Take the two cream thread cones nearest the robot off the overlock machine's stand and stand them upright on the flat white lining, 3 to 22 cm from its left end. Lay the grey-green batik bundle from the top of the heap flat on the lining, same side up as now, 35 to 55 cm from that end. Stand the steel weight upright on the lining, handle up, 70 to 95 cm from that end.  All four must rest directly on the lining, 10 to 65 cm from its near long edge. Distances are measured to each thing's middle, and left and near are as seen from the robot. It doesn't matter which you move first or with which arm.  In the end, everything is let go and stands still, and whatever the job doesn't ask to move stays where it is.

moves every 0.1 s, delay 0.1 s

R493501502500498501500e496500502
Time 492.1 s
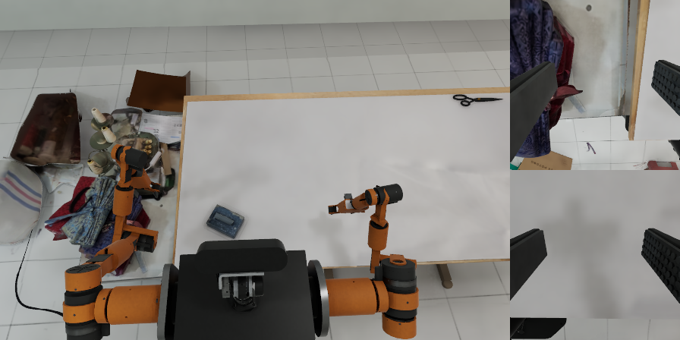C562 R590802364499597523600500504072e613783307 L392798378499600497600501501072e388770326

R473505510499494503500e486501509 L501502498
R447510518497489505500e472501517 L501502498
R422511523497483507500e459500524
R403511522497478508500e450497527
R385509519497475507500e442493531
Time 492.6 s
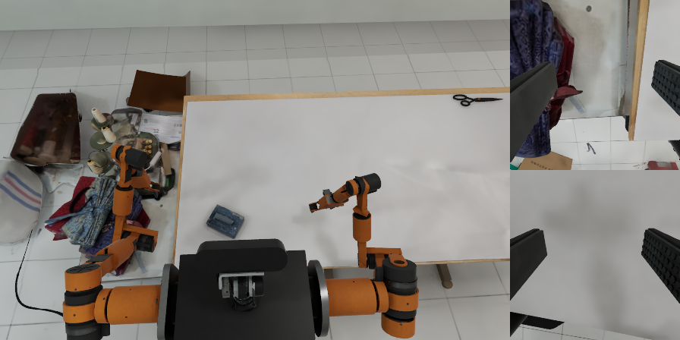C562 R565807370488598516596508525072e600782313 L392798378499600497600501501072e388770326

R379506511497473504500e437487531
R378504503498471502500e435482529
R383503494500472500500e436478524
R391501487503472497500e438475520
R407503484504475495500e444474514
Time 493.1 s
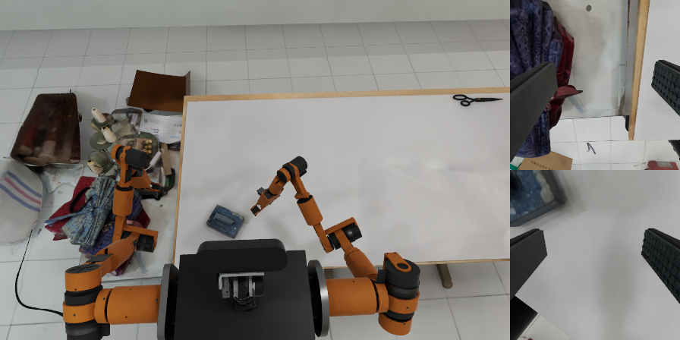C562 R504811370480598503571512570072e568775326 L392798377499600497600501501072e388770326

R425502484505479495500e452475510
R443502486505483495500e461478505
R460502490505488495500e471483503
R475500494504493498500e482489501
R490499498e493496500
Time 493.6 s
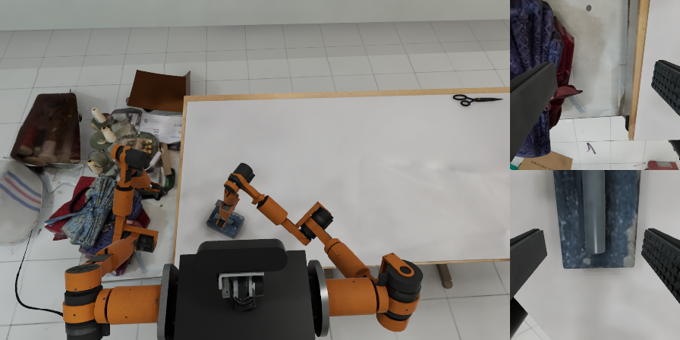C562 R472813362488599505545500589072e547764330 L392798377499600497600501501072e388770326

R497499499
R498498500
R498498500
R498499500
R498499500
R498499500
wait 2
R500506501500500500488
R500511503500500500488
R500513504500501500480
R500513503500501499489
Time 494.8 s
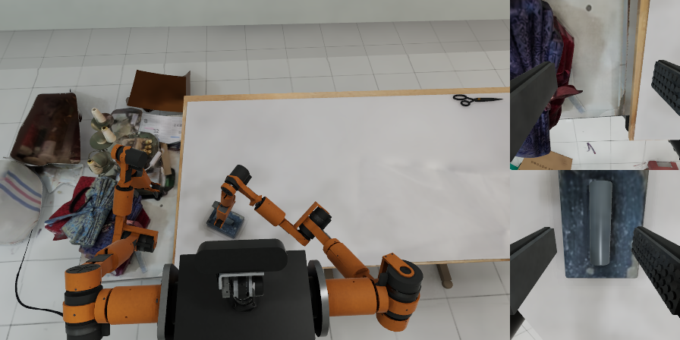C562 R470816362488599506544500590058e546763330 L392798377499600497600501501072e388770326

R499513503500500499484
R499512503500500500490e505500503
R500511502500501500492e506500504
R500509501
R499508501
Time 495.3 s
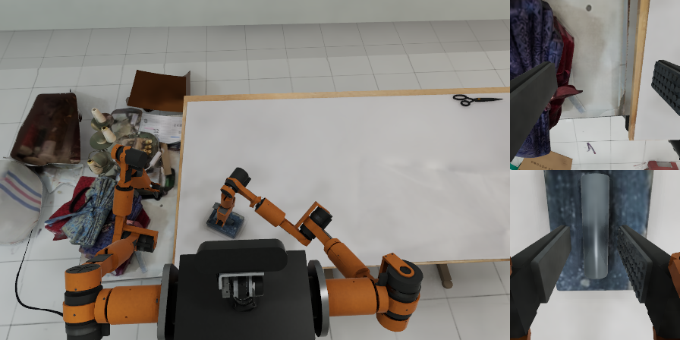C562 R470822364489599507545499590038e547764330 L392798377499600497600501501072e388770326

R498508500
R499505500
R500502500
R500502500
hold
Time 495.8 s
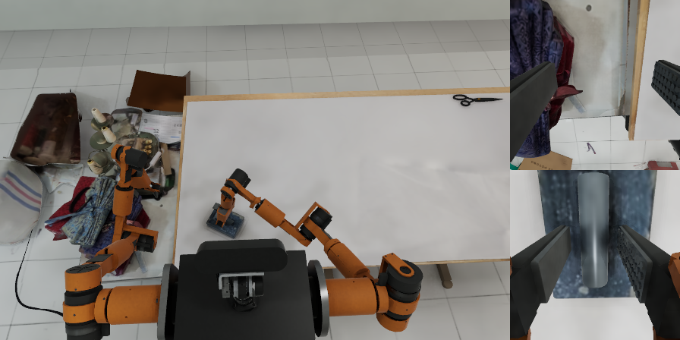C562 R470825364489599507545499589038e547764330 L392798377499600497600501501072e388770326

R500501500499500500461e503498504
R500500500500500500461e503498505
R500500502501500500475
R500500500500500501478
R500500500499500500478
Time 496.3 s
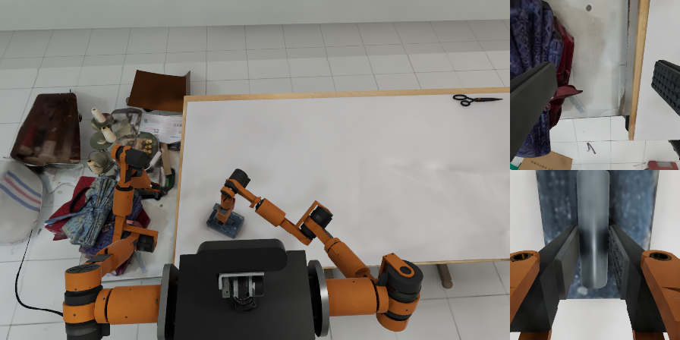C562 R470825364489599506544499590023e548764331 L392798377499600497600501501072e388770326

R500500501500500500478
R500497500
R500494500
R500493500
R500492499
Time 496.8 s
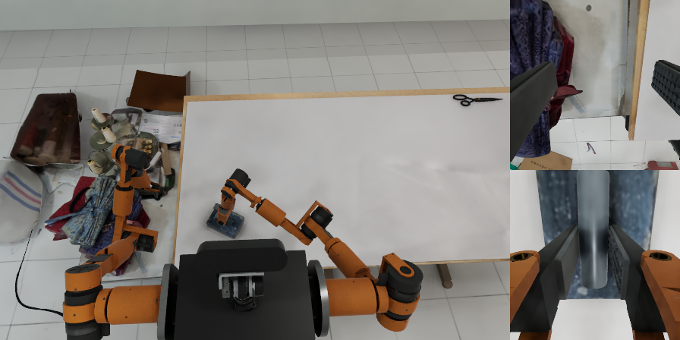C562 R471825364489599506545499590023e548764331 L392798377499600497600501501072e388770326

R500490500
R500488499
R500486499
R500486499
R500487499
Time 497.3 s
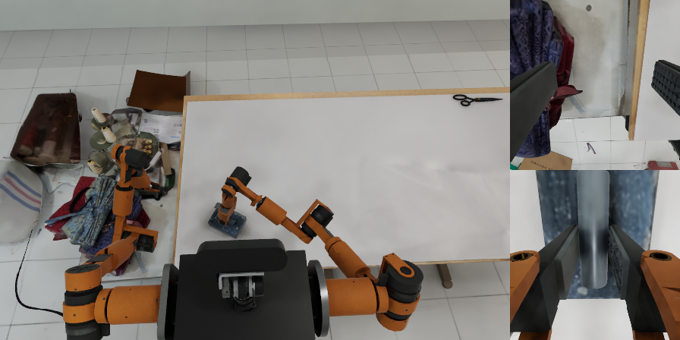C562 R473821363490599505545499589023e548763332 L392798377499600497600501501072e388770326

R500487499
R501487499
R501486499
R501486499
R500487499
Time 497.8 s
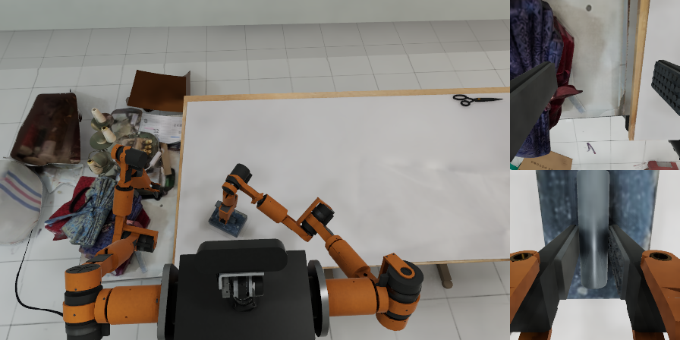C562 R474815362490599506545499589023e548762333 L392798377499600497600501501072e388770326

R499492499
R499497500
R498498500
R498498500
R499498500
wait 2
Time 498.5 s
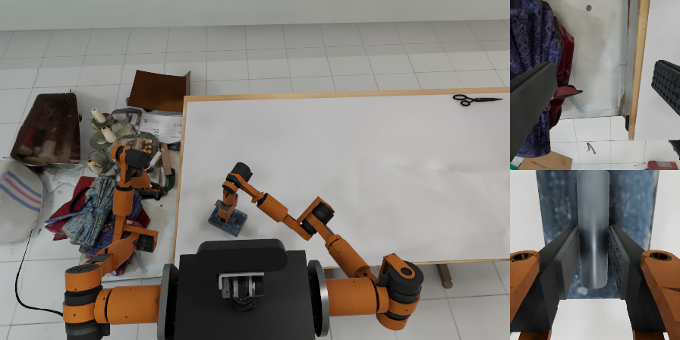C562 R474812362490599506545500589023e548761334 L392798377499600497600501501072e388770326

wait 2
R501499503e500500500
R507497512500501501490e504501501
R516494524501503502490e509503501
R527492536501504503490e514505501
R539491545501506504490e517507501
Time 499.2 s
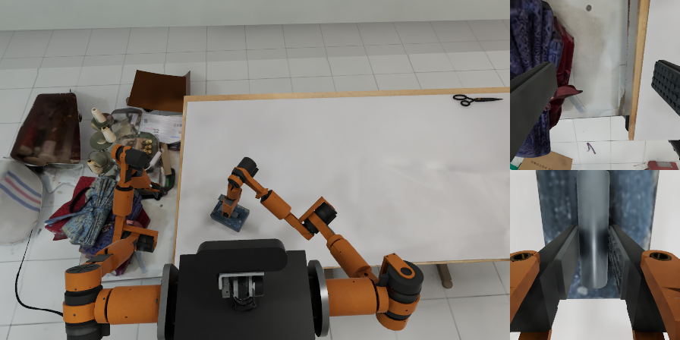C562 R478810369487599506547500588023e551762335 L392798377499600497600501501072e388770326

R552492551502508504490e521508501
R565494554502508503490e524508501
R580497554502510501490e527507501
R594501550501512500490e530508501
R606504542501512500490e532508499
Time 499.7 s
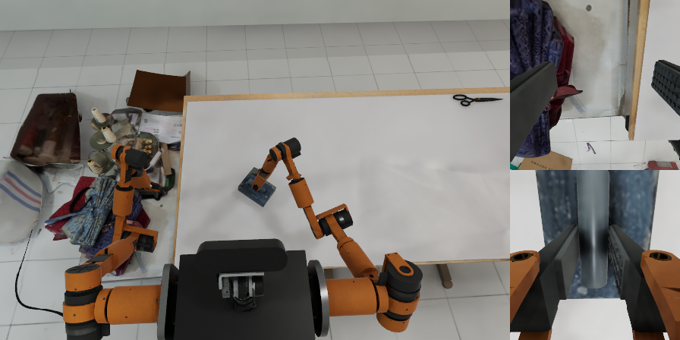C562 R511807398483598511559501581023e563766335 L392798377499600497600501501072e388770326

R614507531500512499490e533508498
R617511519499513498490e533506498
R619512507498514498490e534506497
R610512496497512498490e532504497
R600512488497510497490e529503496
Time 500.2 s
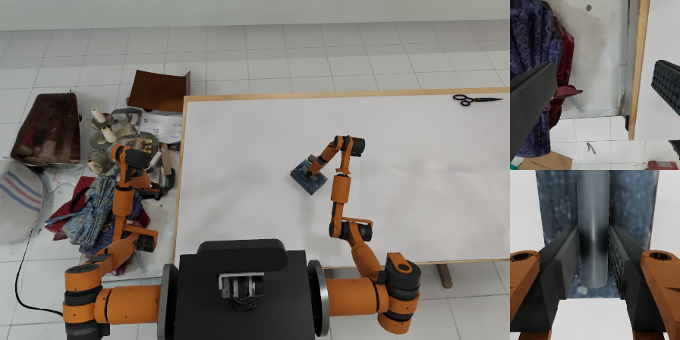C562 R570811411488598513575500566023e579769335 L392798377499600497600501501072e388770326

R586510482497509498490e526503496
R568508480497508499490e521502496
R550506483497506499490e516501497
R529503490498503499490e510500499
R511501496e504500499
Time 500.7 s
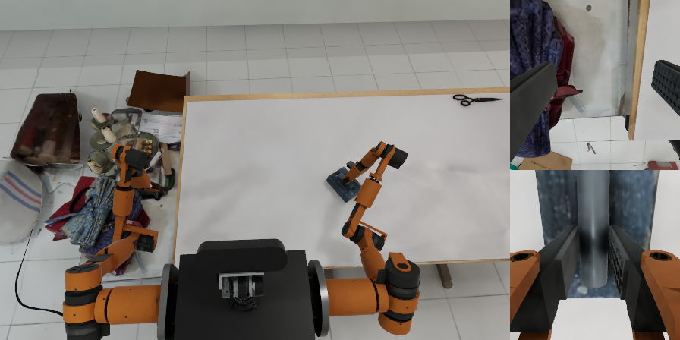C562 R607815404493599509583501556023e590770333 L392798377499600497600501501072e388770326

hold
hold
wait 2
R500505500
R500511500
R500513500
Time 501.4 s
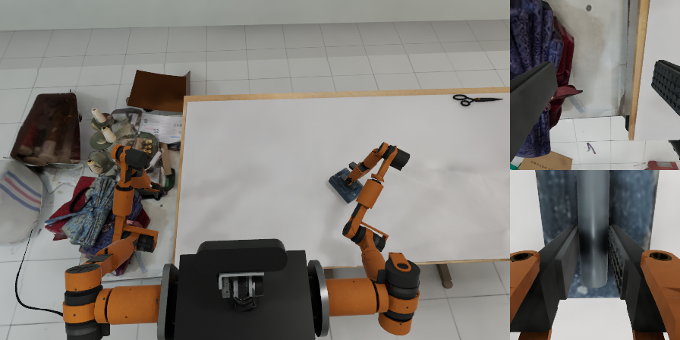C562 R608817404493599509583501555023e591770333 L392798377499600497600501501072e388770326

R499512500
R500508500
R500506500
R500507500
R500508500
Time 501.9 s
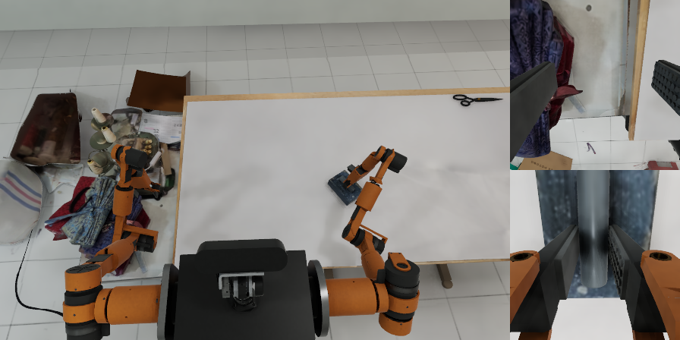C562 R608822404493599509583501556023e591772331 L392798377499600497600501501072e388770326

R500508500
R500504500
R500504500
R500505500
R499505500
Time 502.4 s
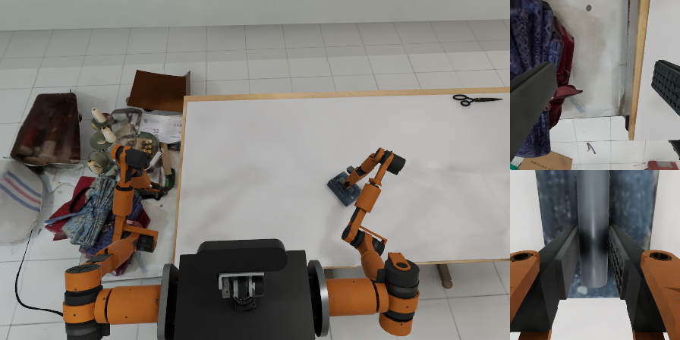C562 R608825404493599509583501556023e591773330 L392798377499600497600501501072e388770326

R499501500500500500514
R500497500500500500512
R500494499500500500530
R500492499500500500523
R501492498500500500534
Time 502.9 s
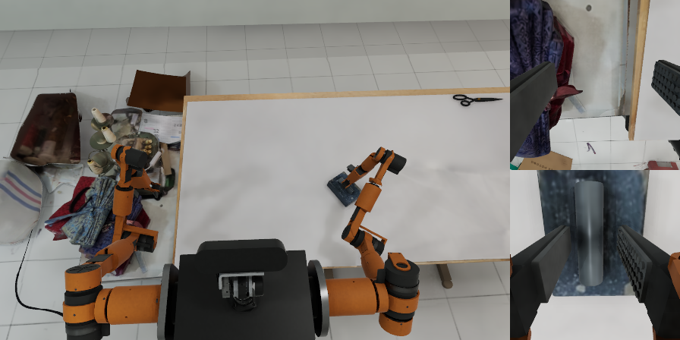C562 R608822405493599511583500556044e591772331 L392798377499600497600501501072e388770326

R501491498499500500523
R501495498499500500515
hold
R500502499
R500502498
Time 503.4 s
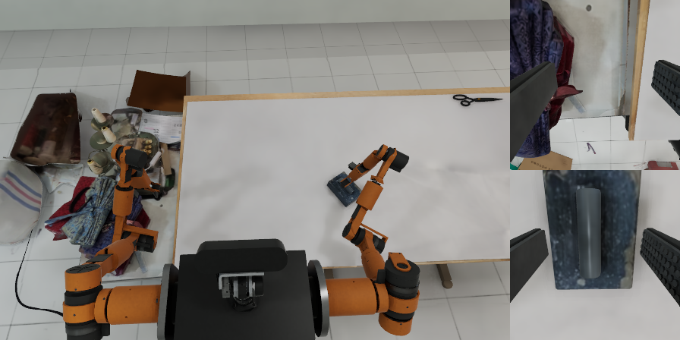C562 R608819406492599512583500555071e591771333 L392798377499600497600501501072e388770326

R500502498
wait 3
R501491500e501497503
R502468500e505489512
R504445499e509481521
R505434497e511476525
R503440495e510477523
R501460495e506484515
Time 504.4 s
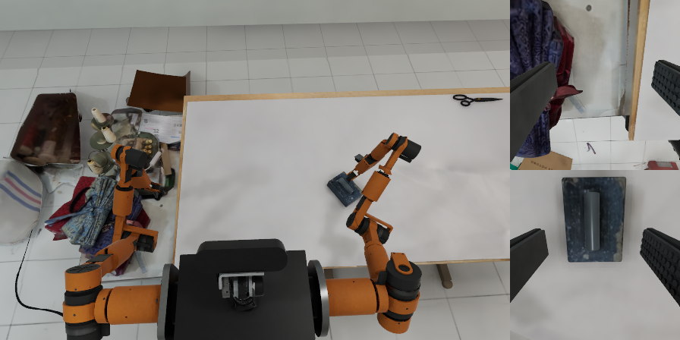C562 R610797404492599511583501556071e594764340 L392798377499600497600501501072e388770326

R500484499e502493506
R500497500
hold
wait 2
L493497512503497500500e497497503
L473488540511490501500e488489509
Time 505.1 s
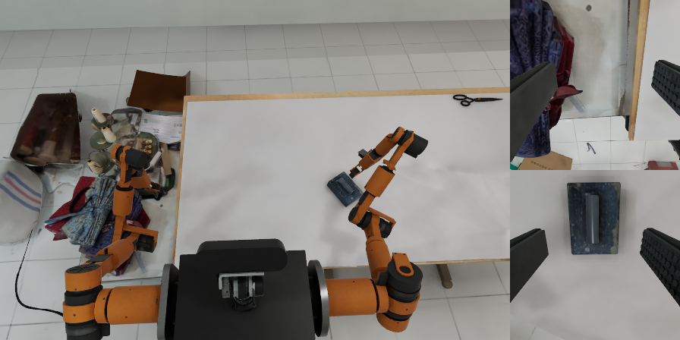C562 R610789403492599512583500555071e595760343 L391798378499600498600501502072e387769327

L447474569519483501500e479480516
L423460583524478502500e474474519
L411450579526478504500e473472518
L415449563523481505500e476475514
L445465535514488503500e485483509
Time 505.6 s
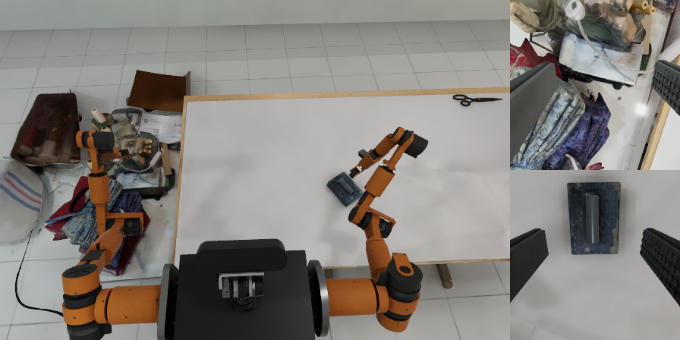C562 R610789403492599512583500555071e595760343 L355780413488593534594499535072e377759333

L478486512505496501500e494493504
L496498502
L500500500
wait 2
L496504504502500500500e503503499
L486515512506500500500e510512493
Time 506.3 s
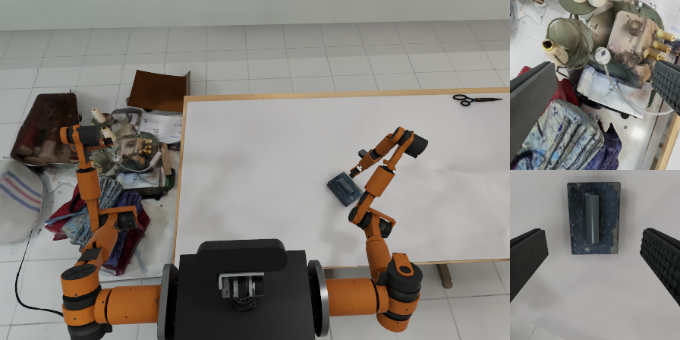C562 R610789403492599512583500555071e595760343 L344774419484590541591497542072e375756334

L471529516510499501500e519521486
L458539511511497504500e524527481
L452546500509496506500e526527478
L456541492506496507500e522521481
L471527491503497505500e515513487
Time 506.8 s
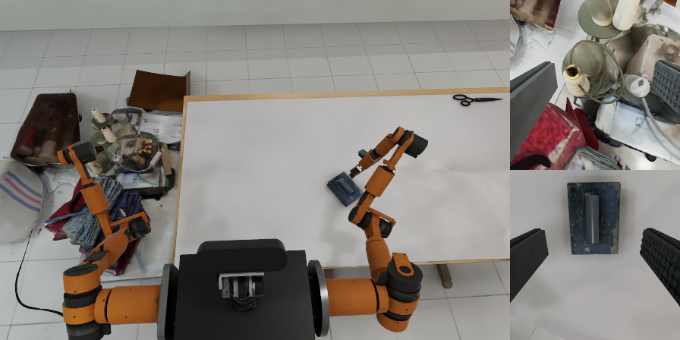C562 R610789403492599512583500555071e595760343 L325791422475580555590498544072e384766327

L488512494e506505495
L498502499
hold
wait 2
L499505502
L497509505
